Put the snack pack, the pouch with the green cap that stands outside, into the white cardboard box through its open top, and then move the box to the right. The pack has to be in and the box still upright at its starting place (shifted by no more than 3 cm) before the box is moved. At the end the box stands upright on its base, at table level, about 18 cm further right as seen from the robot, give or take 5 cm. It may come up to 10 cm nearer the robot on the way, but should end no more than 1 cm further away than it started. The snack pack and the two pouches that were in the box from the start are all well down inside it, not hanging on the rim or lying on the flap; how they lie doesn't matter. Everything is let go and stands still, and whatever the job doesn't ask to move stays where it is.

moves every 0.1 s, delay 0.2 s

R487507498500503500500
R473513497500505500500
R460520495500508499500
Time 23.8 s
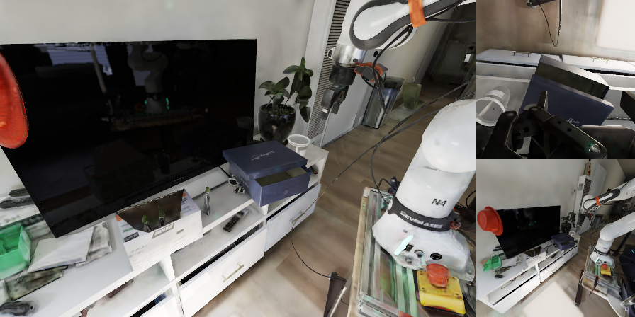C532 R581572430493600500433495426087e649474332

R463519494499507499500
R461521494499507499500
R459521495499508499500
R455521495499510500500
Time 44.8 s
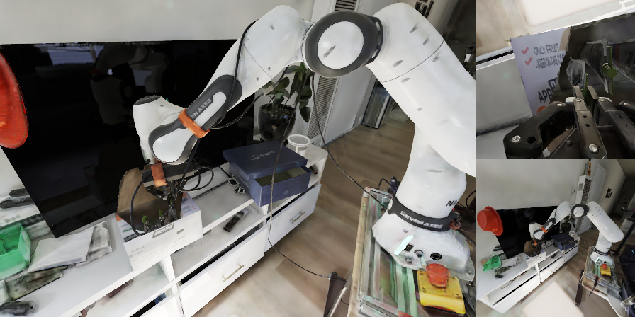C532 R446636388501600500409500459011e547510372

R492517500
R492516500
R491516500
R491515501
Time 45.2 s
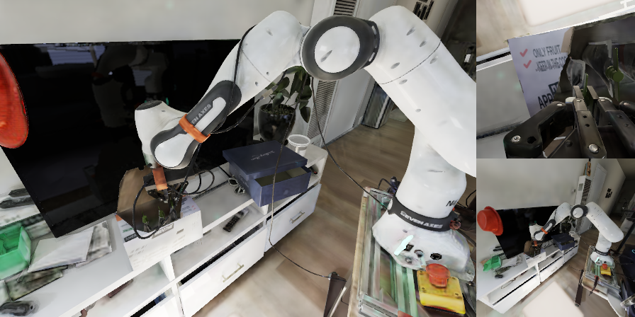C532 R447639388501600499409500459011e547512372

R491512501
R490509501
R490507501
R490506501
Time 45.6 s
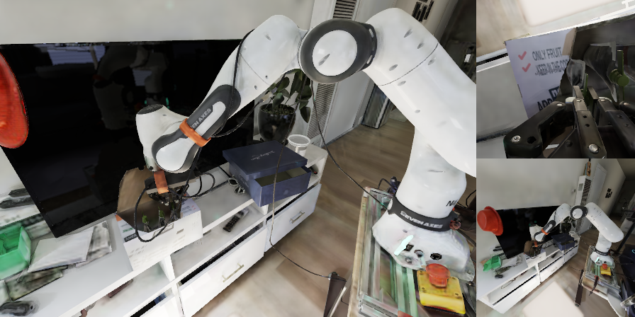C532 R447641388501600499409500459011e546513372

R490506501
R491506501
R493505501
R496503501
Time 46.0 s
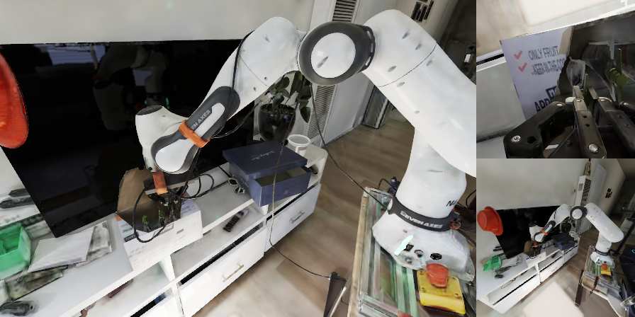C532 R446642388500600500409500459011e546514372

hold
R501498500
R503498499
R504499499
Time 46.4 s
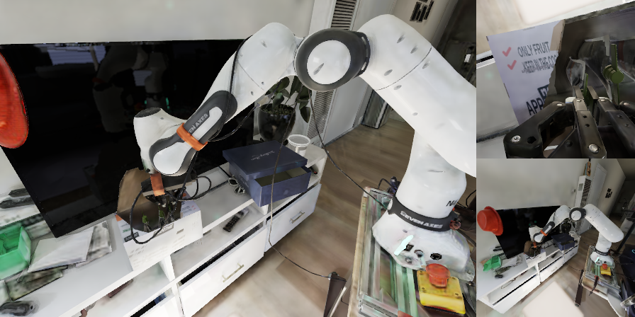C532 R444644389499600500408499460011e545517372

R503499499
R503498499
R502498499
R502498499
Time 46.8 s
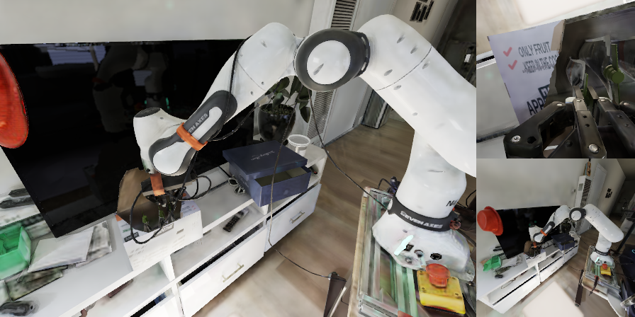C532 R444644389500600500408500460011e545517372

R501498499
R501498499
R501498499500500500526
R501498499500500500526
R501498499500500500526
R502499500500500500516
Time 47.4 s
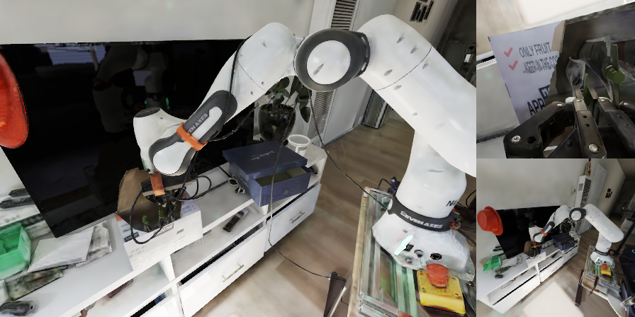C532 R444644388500600500408500460016e545517372

R502499500500500500506
R502500500
R502500500
R503501500
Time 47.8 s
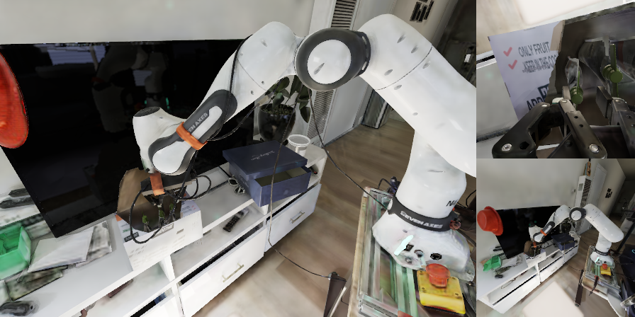C532 R444643388500600500408500460037e545517372

R502501500
R502501500
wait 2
R500477500
R500455499
R499451494500506500500
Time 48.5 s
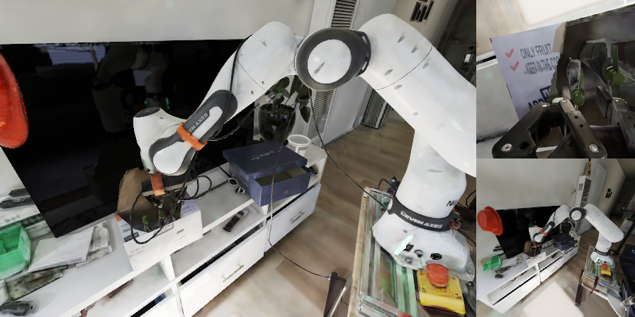C532 R445643388500600500408500460037e545516372

R500455487500512500500
R501472482499519500500
R501489479499523499500
R500500479498526499500
